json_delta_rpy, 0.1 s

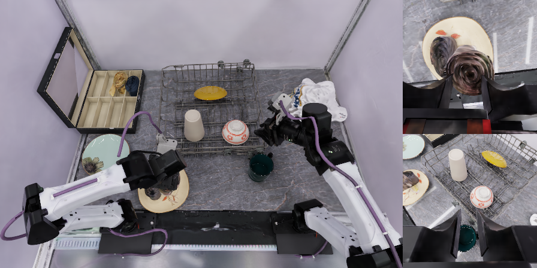R 248 -151 256, 60 70 -39, 75 -66 -1, 28. L 121 162 129, 46 -6 -88, -17 -99 -2, 48. Camera -171 9 950, 50 4 -87, 1 -100 -4

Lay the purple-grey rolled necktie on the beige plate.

{"right": {"grip": 0.33}, "left": {"position": {"x": -0.2, "y": -0.1, "z": -7.7}, "grip": 0.05}}
